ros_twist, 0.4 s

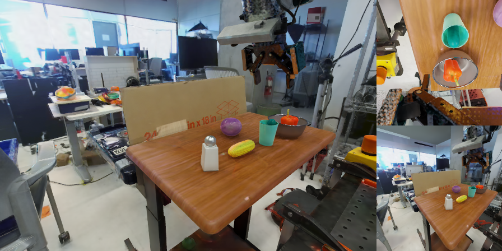R 522 -39 170, 0 -40 -92, 100 0 0, 88. Camera 243 435 238, 77 -55 -34, -58 -81 0

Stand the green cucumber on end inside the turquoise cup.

finished: true
